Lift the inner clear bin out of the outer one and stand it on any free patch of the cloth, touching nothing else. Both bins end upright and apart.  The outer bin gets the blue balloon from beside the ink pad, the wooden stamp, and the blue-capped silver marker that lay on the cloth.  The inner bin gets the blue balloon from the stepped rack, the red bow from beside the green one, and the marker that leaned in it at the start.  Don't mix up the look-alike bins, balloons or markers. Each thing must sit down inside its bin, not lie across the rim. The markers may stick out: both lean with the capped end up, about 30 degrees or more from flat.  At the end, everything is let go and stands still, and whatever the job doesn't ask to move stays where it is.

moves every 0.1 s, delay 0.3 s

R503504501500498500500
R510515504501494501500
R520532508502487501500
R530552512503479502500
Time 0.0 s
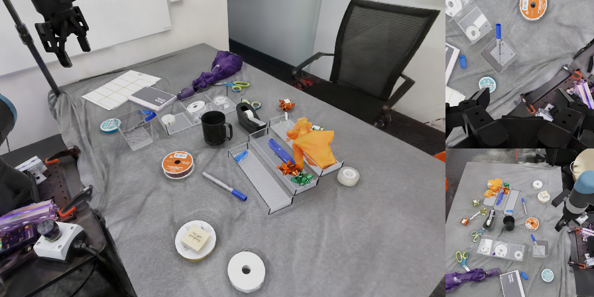C542 R402562410500600501488501401085

R537572515504471503500
R539588517505465503500
R537600517505461503500
R531605516506459502500
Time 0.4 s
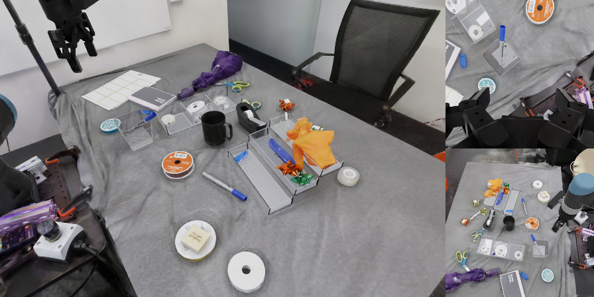C542 R407568412500600502497502400085

R523604514506460502500
R514596511506462502500
R507582508506468501500
R502563506505476501500
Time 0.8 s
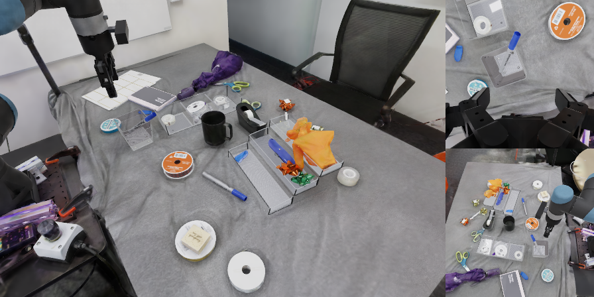C542 R416590416497600506528507404085

R499542503503484501500
R498525501502491501500
R498514500501495501500
R498508500
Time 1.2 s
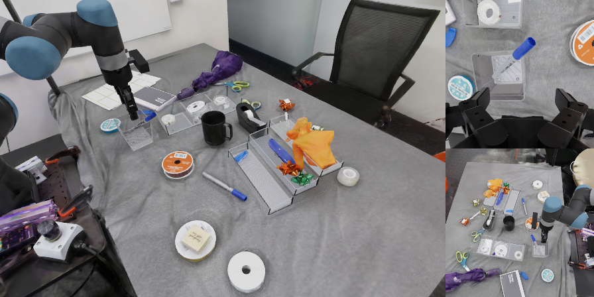C542 R420610418494599509553511416085

R498505499
R498504499
R498503499
R499502499
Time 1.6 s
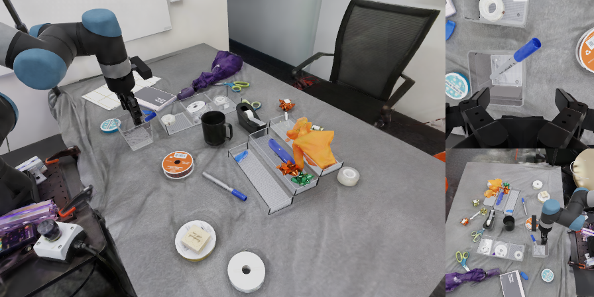C542 R420614419493599510558512420085

hold
hold
hold
hold
